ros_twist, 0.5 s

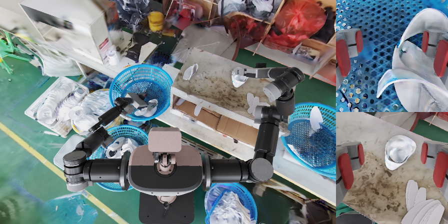R 545 -462 197, 67 0 -74, 0 -100 0, 106. L 681 152 -332, 51 -39 -77, -71 -69 -12, 106. Camera -165 -9 1028, 47 0 -88, 0 -100 0

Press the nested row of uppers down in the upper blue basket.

right_twist: {linear: {x: 0.000, y: 0.000, z: 0.000}, angular: {x: 0.00, y: 0.00, z: 0.00}}
right_gripper: {position: 0.106}
left_twist: {linear: {x: -0.011, y: 0.008, z: 0.029}, angular: {x: 0.00, y: 0.00, z: 0.00}}
left_gripper: {position: 0.106}
